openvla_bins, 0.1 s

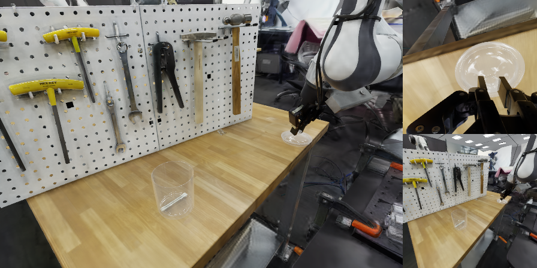R 302 -14 703, -10 74 66, -88 25 -41, 20. Camera 395, -3 -87 -49

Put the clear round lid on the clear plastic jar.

117 127 119 128 121 124 0
